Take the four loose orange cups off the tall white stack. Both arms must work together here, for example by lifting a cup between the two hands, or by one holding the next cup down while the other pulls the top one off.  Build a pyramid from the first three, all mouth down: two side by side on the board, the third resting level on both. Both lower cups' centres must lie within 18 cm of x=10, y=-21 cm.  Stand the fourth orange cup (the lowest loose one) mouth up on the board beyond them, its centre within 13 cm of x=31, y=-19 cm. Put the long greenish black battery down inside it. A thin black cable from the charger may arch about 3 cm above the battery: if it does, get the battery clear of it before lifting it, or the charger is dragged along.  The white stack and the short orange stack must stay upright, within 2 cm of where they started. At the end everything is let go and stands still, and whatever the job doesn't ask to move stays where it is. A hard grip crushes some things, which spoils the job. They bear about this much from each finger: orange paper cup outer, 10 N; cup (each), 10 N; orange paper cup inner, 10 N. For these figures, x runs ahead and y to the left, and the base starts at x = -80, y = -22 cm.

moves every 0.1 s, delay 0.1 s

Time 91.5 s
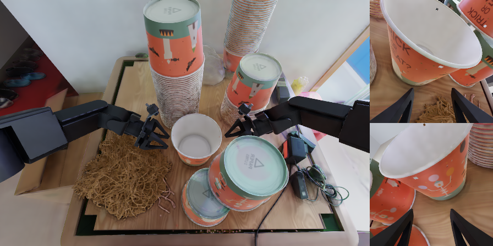C558 R533637308416549479501541591052e609562280 L482635307586546477499456410052e401569278

R508501501 Le499504496
R504500501
L500504496
L500502498
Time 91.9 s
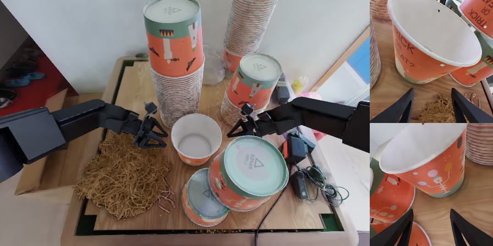C558 R535637308415549480502541591052e610562279 L481635308586546478500457410052e400569277

hold
hold
R515496504504501497500 L496493499503501501500
R529492508509502494500 L493485499507501501500
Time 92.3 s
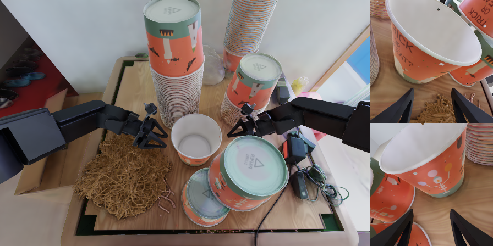C558 R536637309415550481503540592052e611561278 L481635307586546478500457410052e399568276

R537489509511501492500 L489479500508501501500
R534484510511501493500 L490475500508502501500
R528480512512501494500 L492472501509502502500
R528479511512501494500 L493468503510502501500
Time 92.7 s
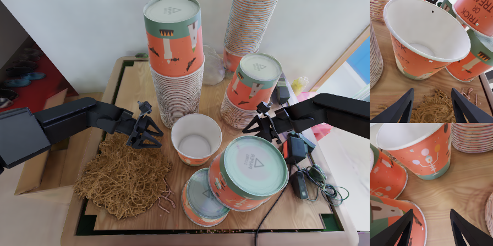C558 R551633312422562492510525596052e621555272 L477628306584551481500465406052e393564273

R519486506507500496500 L495475504507501500500
R519487506507501496500 L495477504506501501500
R523486508509502494500 L495476502507501501500
R532482508510504493500 L492468504509501501500
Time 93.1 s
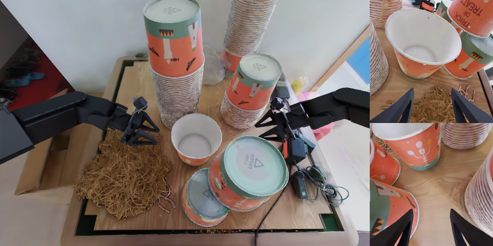C558 R559630314426567500514516598052e626550267 L475622306583553484500471404052e388561271

R527487507507503494500 L494475505507501501500
R523490503504504495500 L497479504505501500500
R524492503505506495500e512493481 L497482503505501500500
R534491501505509495500e515490474 L495480503506500501500
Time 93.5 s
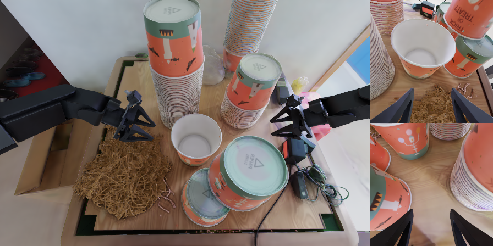C558 R571626317432572511522506597052e632544261 L473615306582555486499477403052e384556269

R529497498503507496500 L495484505505500501500
R525502494500508496496 L499487503503501500500
R524502496500511497500 L500490504
R528503491499511498500 L499491504
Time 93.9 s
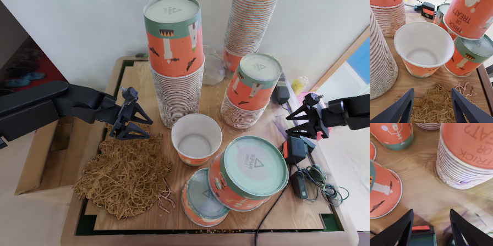C558 R583625317439576523535500594050e636540253 L472612306582557488500480402052e382554267

R536505491499513496500 L498493504
R534505494499515497500 L499494504
R526505493498511498500 L499494504
R527506492497512498500 L499494504
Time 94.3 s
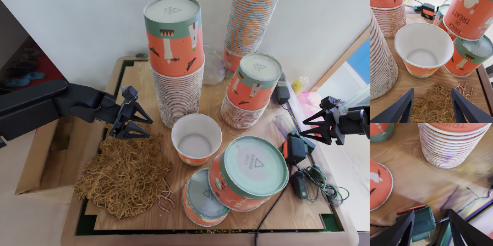C558 R597626315448578533553499585049e639537246 L472611307582557489500481402052e382554267

R529505496498514498500 L499495503
R529507493498511497500 L500498501
R525506495498510498500
R520505497498509499500
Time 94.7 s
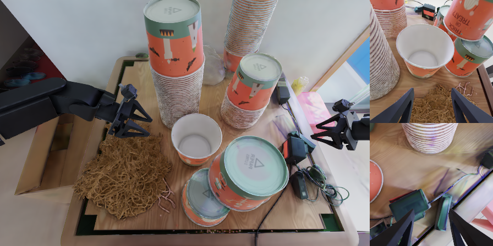C558 R607628313456580540567500574049e641534242 L472610307582557489500481402052e382553267

R519506496498508498500
R520505497499507498500
R517505497499506498500
R513504499498505499500
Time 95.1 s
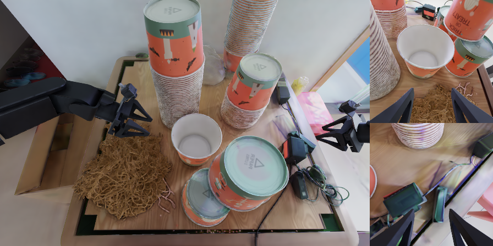C558 R611628312460581543572499569049e641533241 L472610307582557489500482402052e382553267

R512505498498504499500
R514504499499504498500
R515505498499505498500
R515505498499505499500
